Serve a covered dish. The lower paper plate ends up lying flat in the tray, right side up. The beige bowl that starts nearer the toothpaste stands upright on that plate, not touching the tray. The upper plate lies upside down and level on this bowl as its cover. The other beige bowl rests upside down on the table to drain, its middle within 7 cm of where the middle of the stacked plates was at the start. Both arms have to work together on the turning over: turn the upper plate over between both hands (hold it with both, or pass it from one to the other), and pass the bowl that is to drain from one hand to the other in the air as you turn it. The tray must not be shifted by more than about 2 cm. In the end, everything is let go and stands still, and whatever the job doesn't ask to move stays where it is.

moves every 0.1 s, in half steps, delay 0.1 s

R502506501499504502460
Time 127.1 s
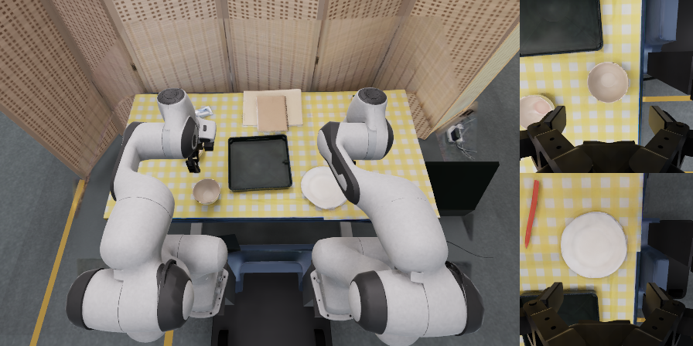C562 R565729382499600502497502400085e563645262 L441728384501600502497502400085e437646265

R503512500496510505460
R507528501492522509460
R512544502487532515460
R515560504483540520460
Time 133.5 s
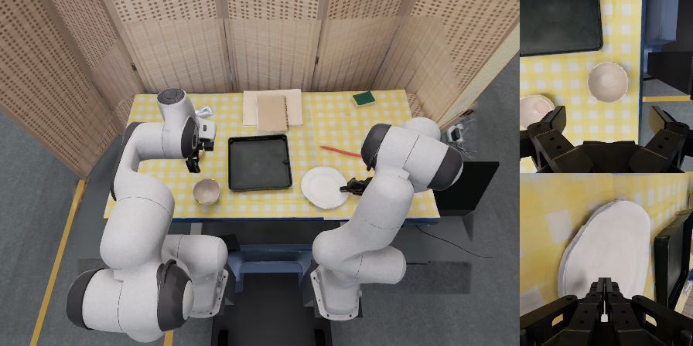C562 R581799386425563519440422519001e583653342 L441728384501600502497502400085e437646265

R507536501504498495499
R507536504504498495499
R507532504504500495499
R509528502504500495499
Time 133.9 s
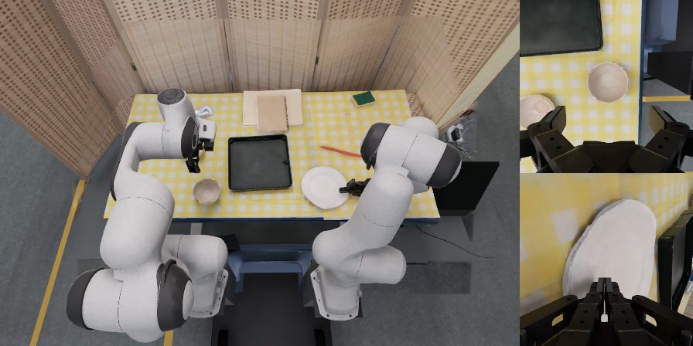C562 R581801386425563519440422519001e584654344 L441728384501600502497502400085e437646265

R507524501504498495499
R507522501504498495499
R506520502504498495499
R507520501504498495499
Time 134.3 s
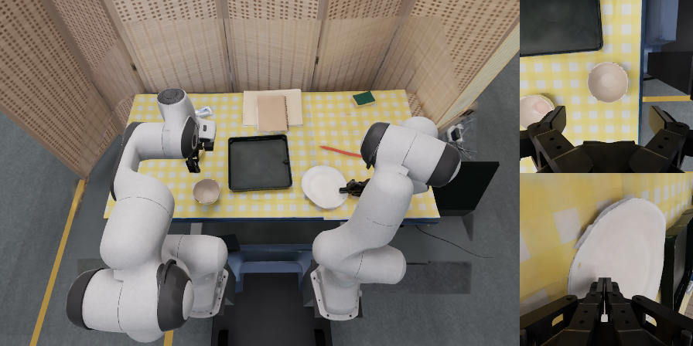C562 R581802386425563519440422519001e584655345 L441728384501600502497502400085e437646265

R506518502
R504514501
R504512501
R504512501
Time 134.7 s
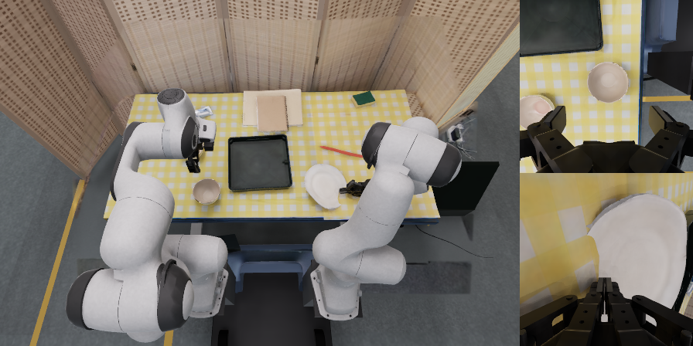C562 R581803386425563519439423517001e585655345 L441728384501600502497502400085e437646265

R504512501
R504512501
R504512501
R504512501
R504512501
R504512501
R504512501
R504512501
R504512501
R506510499
R517508498
R528506495
R551506488
R572506482
R589504475
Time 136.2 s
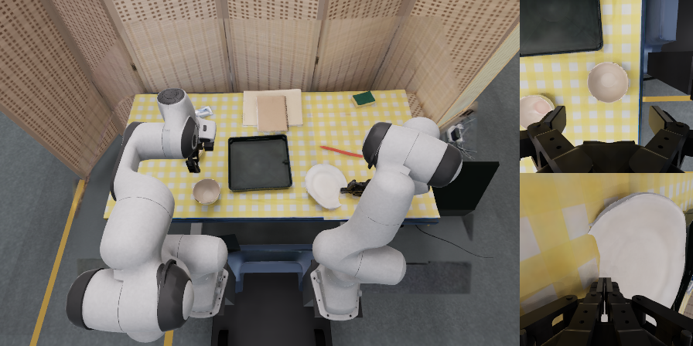C562 R584803387425563520439423517001e586656345 L441728384501600502497502400085e437646265

R596504468
R585490466
R571476468
R544452474
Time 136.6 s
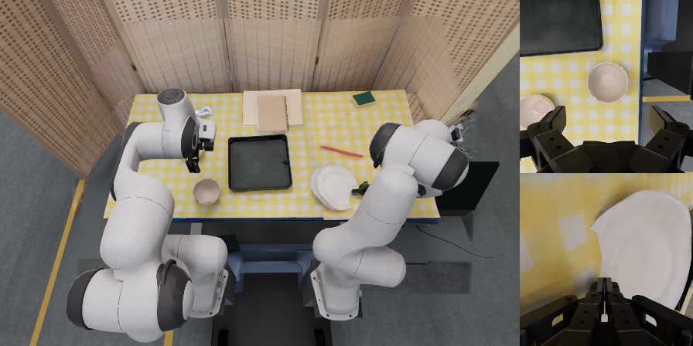C562 R596802384427565522438424517001e590657344 L441728384501600502497502400085e437646265

R521428484
R503422490
R494418495
R489430494
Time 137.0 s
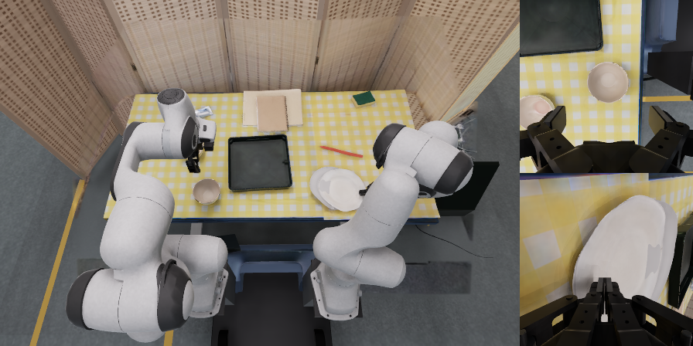C562 R602798383427565520437424516001e591656342 L441728384501600502497502400085e437646265

R486446489
R484458484496500505499
R483466480496500505499
R483470480495500506499
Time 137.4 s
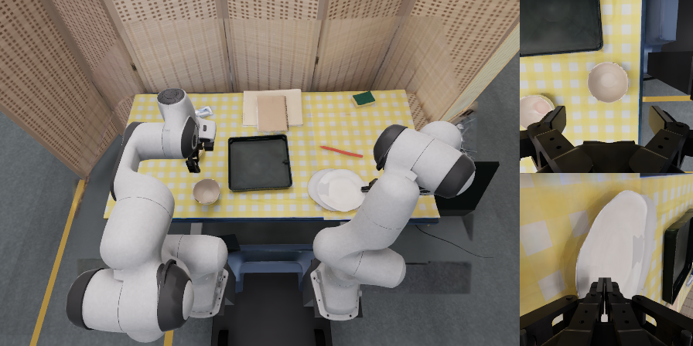C562 R602795384427565521436424515001e590653339 L441728384501600502497502400085e437646265

R483470480495500506499
R486472486
R488476493
R491484498
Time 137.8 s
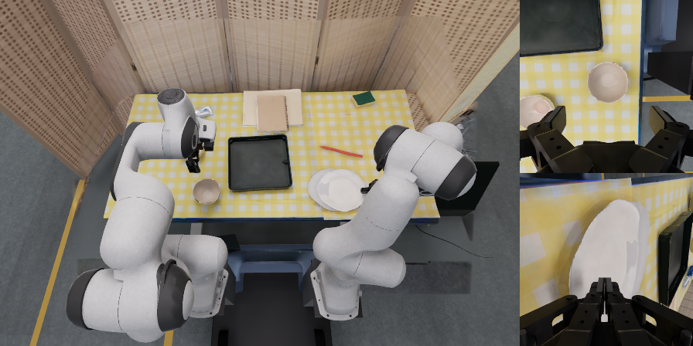C562 R601792382426564520438423516001e589652338 L441728384501600502497502400085e437646265

R494494501
hold
R503506500
R506508499
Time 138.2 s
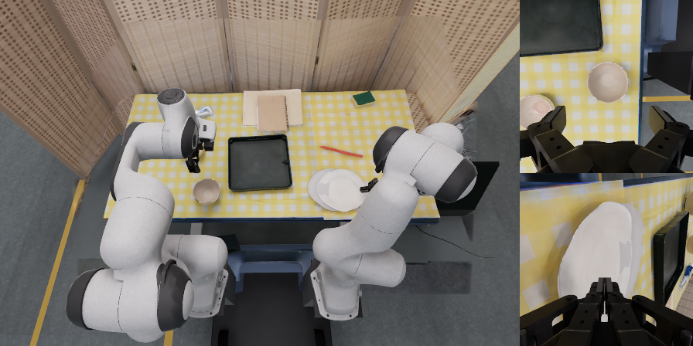C562 R600790382426564520439423517001e588650336 L441728384501600502497502400085e437646265

R506508499
R504508501
R504508501
R504508501
R504508501
R504508501
R503506503
R505504504
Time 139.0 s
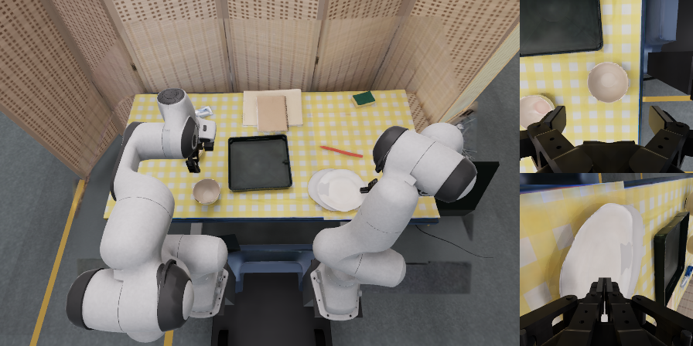C562 R600790381425564519439423517001e588651336 L441728384501600502497502400085e437646265

R505502504
R503500505
hold
hold
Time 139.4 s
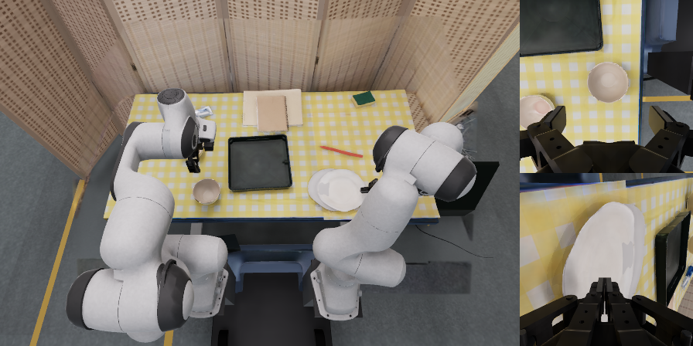C562 R600791381426564519438423517001e588651336 L441728384501600502497502400085e437646265

hold
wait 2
R511504496503500505524
R524508494504500511524
R536516491506500518522
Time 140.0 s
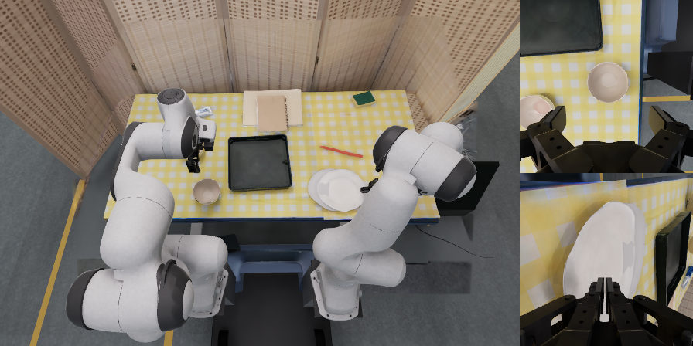C562 R601791381425564519439423517008e589652337 L441728384501600502497502400085e437646265

R545522490506502524514
R545526490506500524506
R527528496506500518500
R507528504504500514500
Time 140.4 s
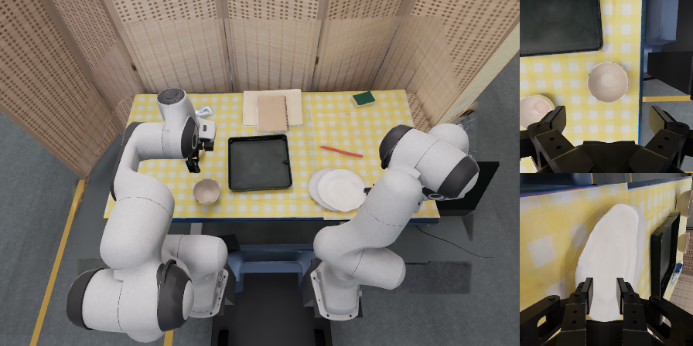C562 R606793379420556521446417515026e594657341 L441728384501600502497502400085e437646265

R493522512502500510500
R486514517504500508500
R490506515505502507500
R491502514505502504500
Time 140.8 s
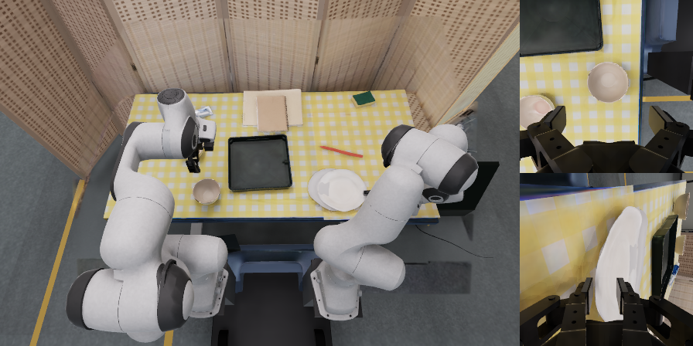C562 R605797379418553520449415515026e598661345 L441728384501600502497502400085e437646265

R491500514505504504500
R490500512505504504500
R491500511
R495500509
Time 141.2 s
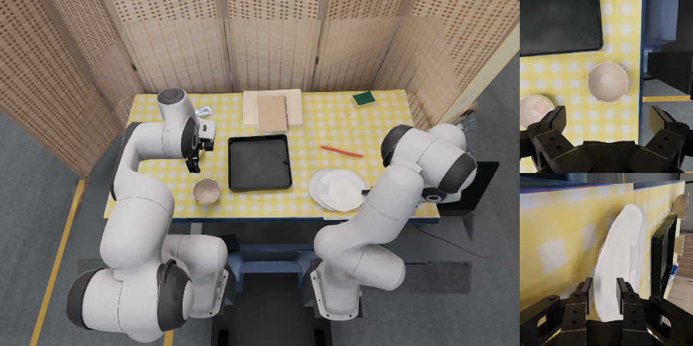C562 R604798380417552520449415514026e598662346 L441728384501600502497502400085e437646265

R496498507
R499496507
R499496507
R499496507
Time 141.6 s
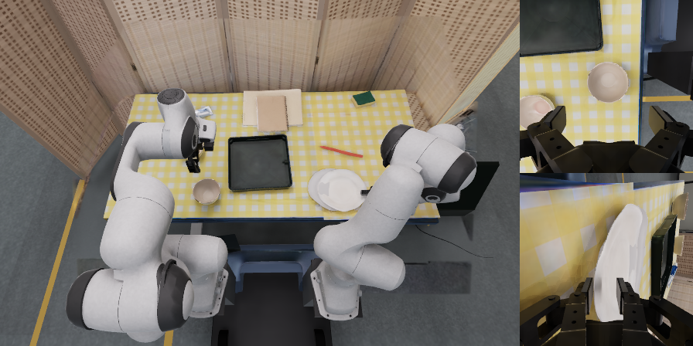C562 R603799380417552520450415514026e598663346 L441728384501600502497502400085e437646265

R499496504
R499496502
hold
hold
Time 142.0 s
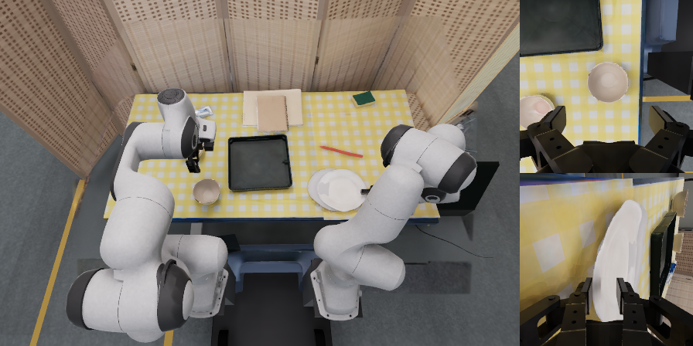C562 R603798381417552522450414513026e598663346 L441728384501600502497502400085e437646265

hold
hold
hold
hold
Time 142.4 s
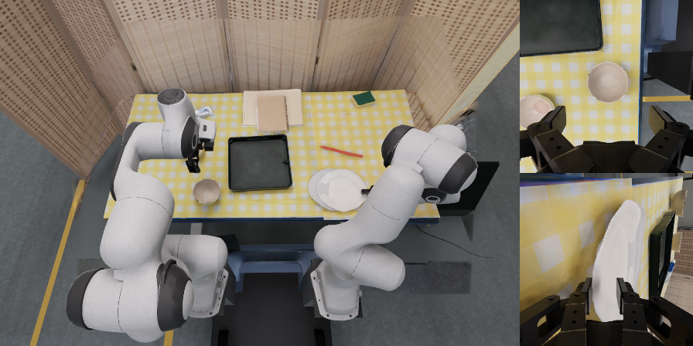C562 R604798381417551522451414513026e599663346 L441728384501600502497502400085e437646265

R497500500498500499475 L500500500500500500470
R500498500498500499475 L500500500500500500470
R500498500498500499477 L500500500500500500474
R500496500498500499486 L500500500500500500484
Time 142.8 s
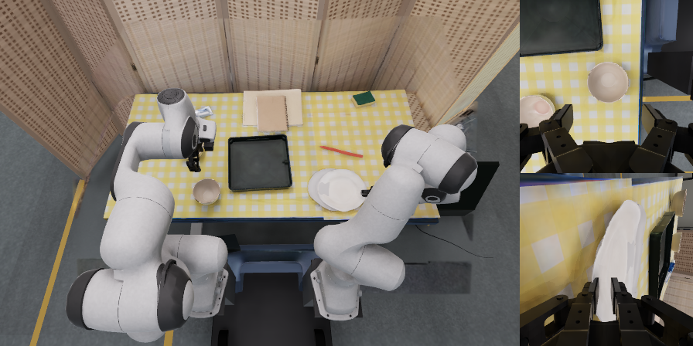C562 R603798381417551522451414513010e599663346 L441728384501600502497502400066e437646265

R500482500498500499494 L503502503499502494494
R503470500 L506504505499502492500
R500442500 L512510510498504480500
R498416499 L518516515497506472500
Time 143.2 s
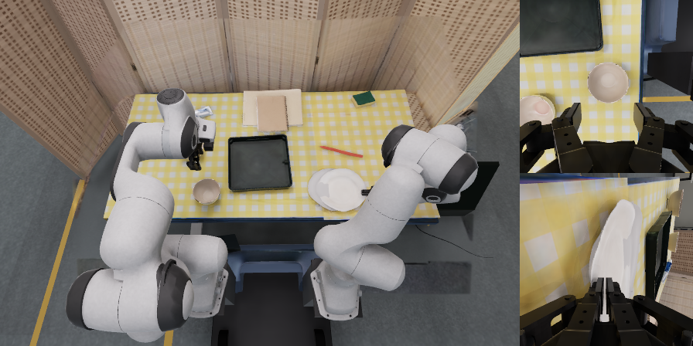C562 R603796382416550523452413512003e598661345 L441728384502600502497502400054e437646265

R497408495494500498497 L519518518496508471500
R478400498483498502497 L524524525495510465500
R457402501473498504497 L530528530495512459500
R456426500475498502497 L527522530497510466500
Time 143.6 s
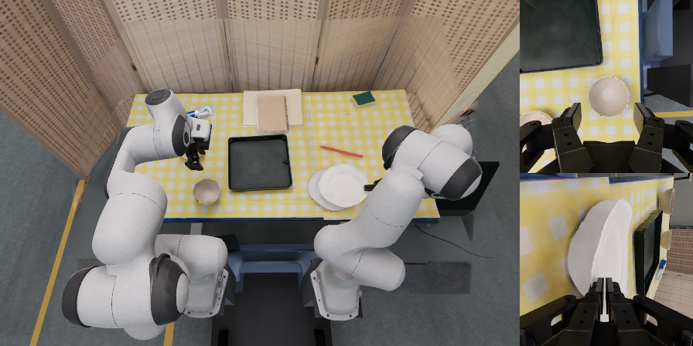C562 R603786383416550522452413514003e595656339 L444730385517599500494501400054e435645267

R439442504468496504497 L526522532497510466500
R425452506459496505497 L529522534497510463500
R435464500464496506497 L526518532497508469500
R428466505458496507497 L524520533495510465500
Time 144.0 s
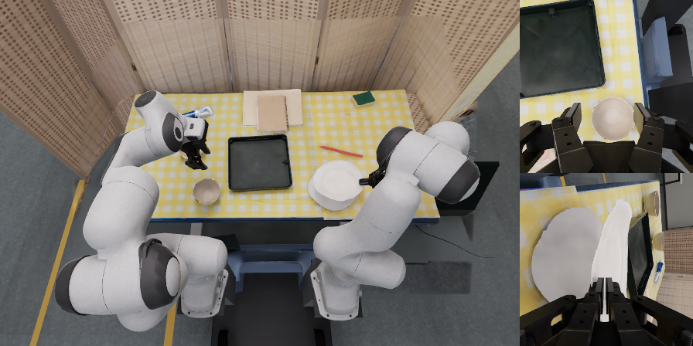C562 R595778385414549515456414526003e589651336 L447732387533594498490501400054e431643273

R424462507455496507497 L526522534495510462500
R438466503461496507497 L523518532496510468500
R432462506459496505497 L521522531494510466500
R429460511455496507497 L524522530494512464500
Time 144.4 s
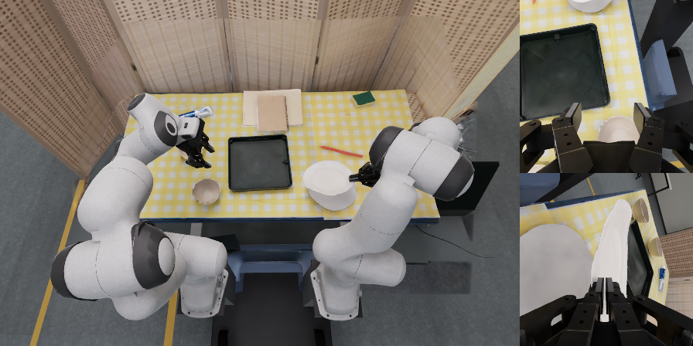C562 R584774388411546506460418540003e585650336 L450735390549587496487502401054e428641280

R442464507462496505497 L522516526494510469500
R436462512459494505497 L521518528494512466500
R433460515456494506497 L524518530495512462500
R444466514462496505497 L520516527494512466500
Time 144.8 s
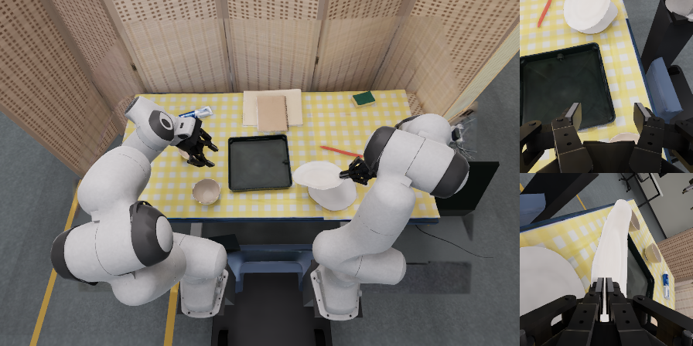C562 R574770389409541497464424554003e582649337 L453737393562578493484504401054e427639289

R439464517459494505497 L520520529494512466500
R434462520456496506497 L521522531494512464500
R445468519462498505497 L520518529494512469500
R437468526461498507497 L519524531494512466500
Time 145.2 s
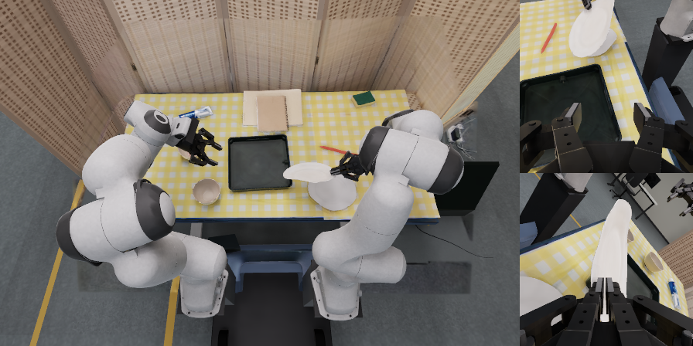C562 R564765391407535488466434567003e580649338 L456739395574566489480505402054e428638300

R430466528457498508497 L520524532494512464500
R444472524464498506497 L517522530496510468500
R439474527459496505497 L517526532496512468500
R432474529455496507497 L519528534497512463500
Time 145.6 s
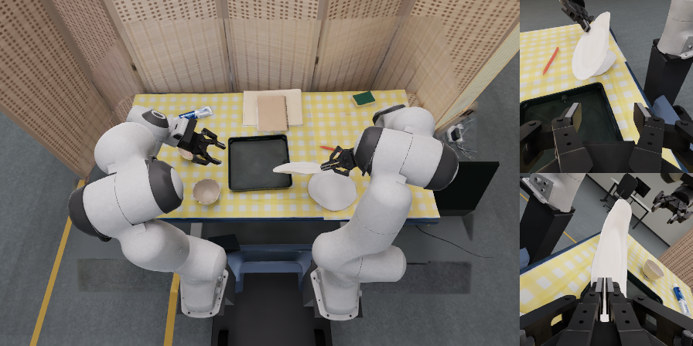C562 R554760393406528482469444577003e578650339 L459741398583553484477507403054e430638313

R444480527461496507497 L517522530497512469500
R437480529460496508497 L514528533496512468500
R433478530455496510497 L514528533497512463500
R444480527461496507497 L511524530497510469500
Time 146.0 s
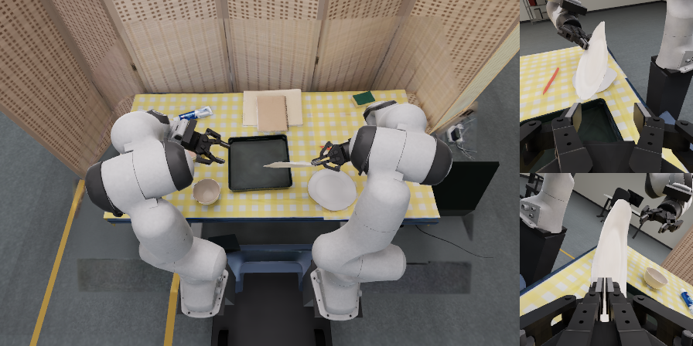C562 R544756396405520477471457586003e576651342 L463743400590538479474510404054e434641327

R439478527458494507497 L510530532495510465500
R432476529455494507497 L513530534496510461500
R437476529461494507497 L524528533496512458500
R448482525466494506497 L533534530496512458500
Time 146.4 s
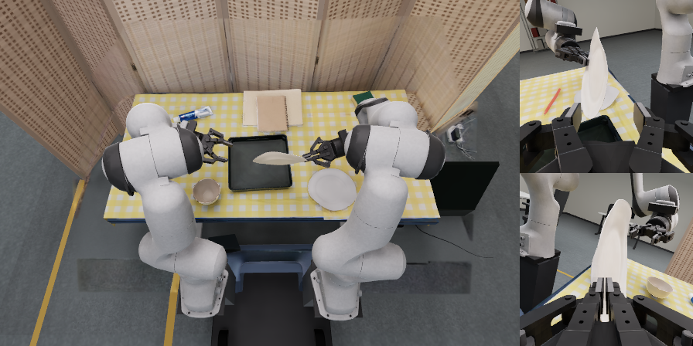C562 R535752399404510474472472592003e574653345 L466745403594522475472513405054e437647341

R469492519477496502497 L550532518497510469500
R487498515484496500497 L559526507498508477500
R498500512488498498497 L550516502499504486500
R501500508491498498497 L545504499500502490500
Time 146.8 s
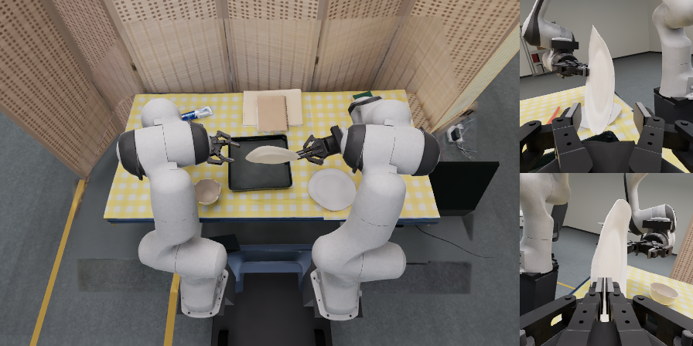C562 R529750401404505472471480594003e573654347 L473749404595509471470515406054e439654352

R501500508493498499497 L538498498501500493500
R501500508494496498497 L536498494
R501500508494498498497 L533502491
R501502506 L532502490
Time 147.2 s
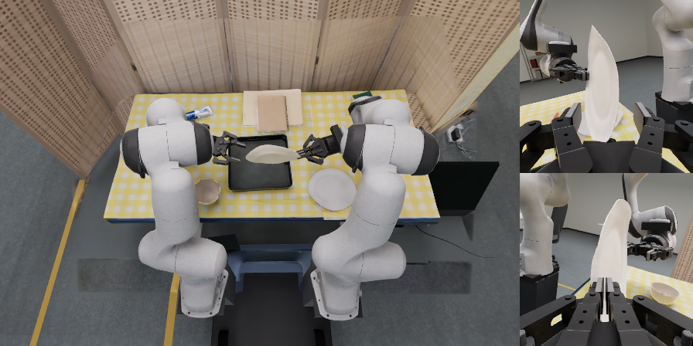C562 R530750401404505472471482594003e573655348 L478749404595506469469515406054e440655352

L526502490
Re486504507 L525502492
Re486502504 L525502492
L526502493
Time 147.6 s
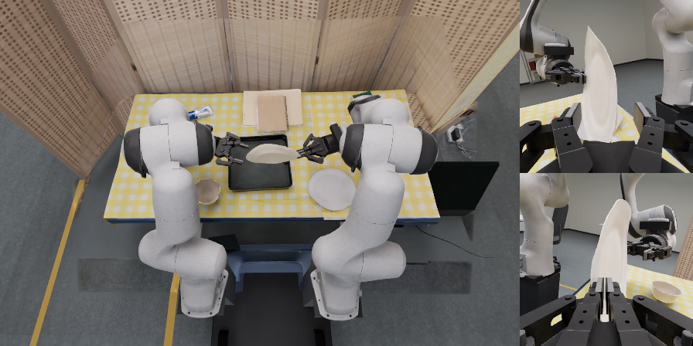C562 R530750402404505471470484594003e572655349 L481750403595504469468515406054e441655352

L526502493
L521502494
L514502496
L510500498
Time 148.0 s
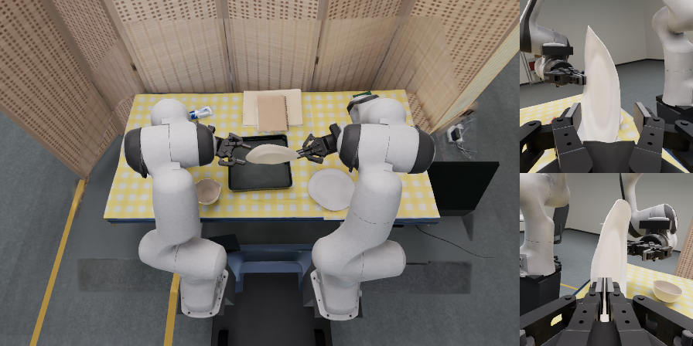C562 R529750402405505471470485594003e571655349 L483750402595504469468515406054e442654352

L508500499
L510500498
L507500498
L504500498
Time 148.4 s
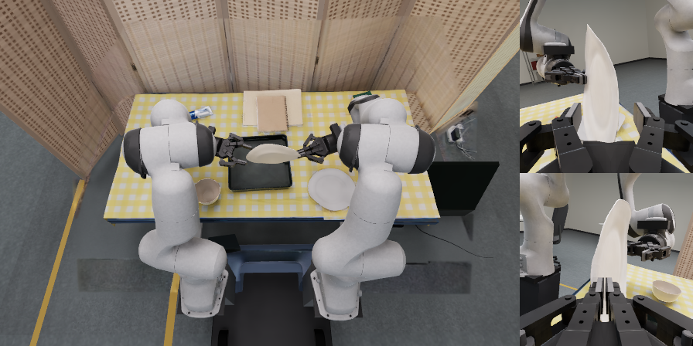C562 R530750402404505471471485594003e571655349 L484750402595505470470516406054e442654351

hold
hold
hold
hold
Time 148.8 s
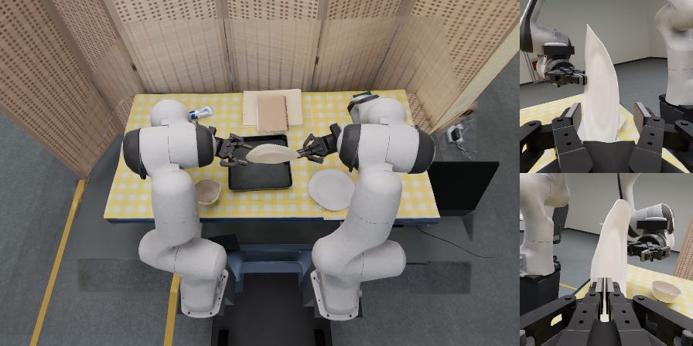C562 R530750402404505471470484594003e571655349 L484750402595505471470516406054e442653351

L499500502500502500460
L499500502500502500460
L499500502500502500460
L499500502500502500460
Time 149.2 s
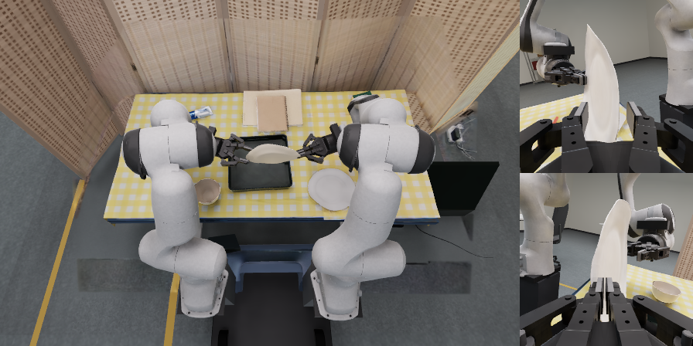C562 R530750402404505471470484594003e571655349 L484750402595505471470516406035e442653351

L499500502500502500469
L499500502500502500479
L499500502500502500490
hold
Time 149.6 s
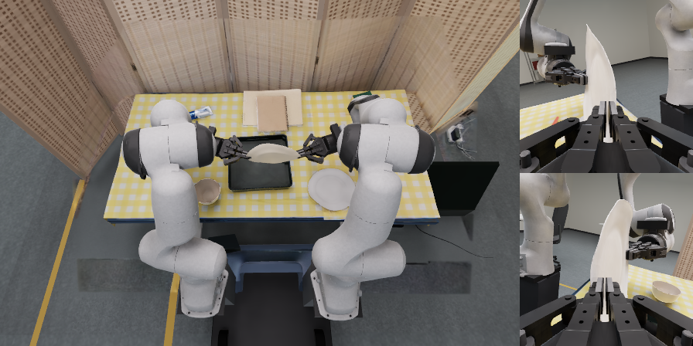C562 R530750402404505471470484594003e571655349 L484750402596505471470516406003e442653351

hold
L500502497
L498502496
L498502496
L498502496
L498502496
L498502496
L498502496
L498502496
L500502497
L500502497
L500502497
hold
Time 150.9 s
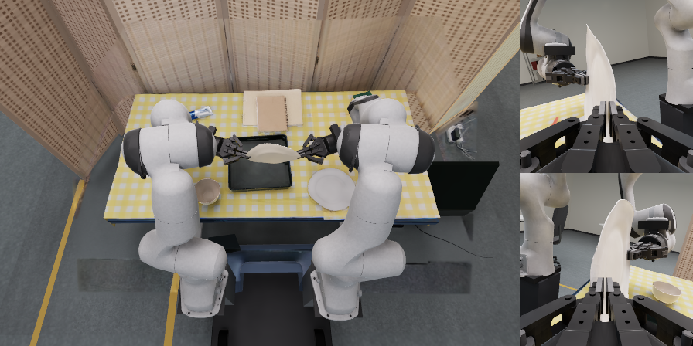C562 R530750402404505471470484594003e571655349 L484750402595505470470517406003e442654351

hold
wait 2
R500498503500500500527
R500498503500500500527
R500498503500500500526
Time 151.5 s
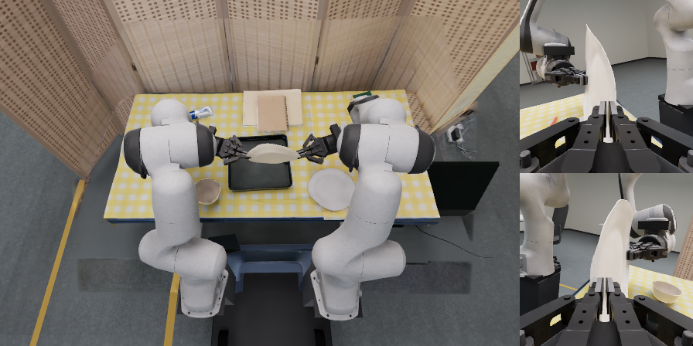C562 R529750402404505471470484594009e571655349 L484750402595505470469516406003e442654351

R502498501500500500517
R502498501500500500509 L499498504
L499496507
L499496507
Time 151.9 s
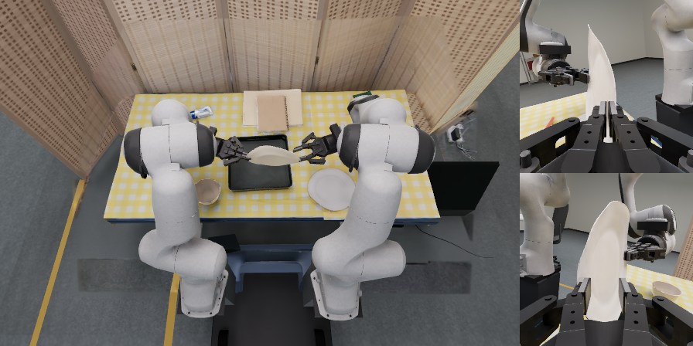C562 R529750402404505471470484594030e571655349 L484750401595505468468516407003e442654351

L499496507
L499496507
L499496507
L501496506
L501496506
L502498504
R504500501 L502498504
R509500502
R536500509500500500500 L496498502
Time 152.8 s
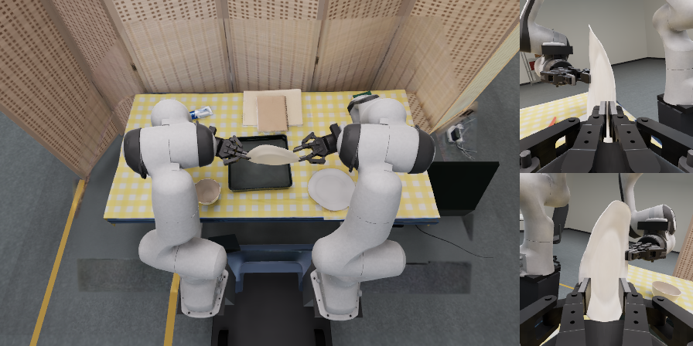C562 R530750402404505471470484594030e571655349 L484750402595505469469516406003e442654351

R563500515503500500500 L492500501
R588508510510498498500 L467500499
R604518503517496496500 L443498500499498502497
R586524496517494496500 L442498498
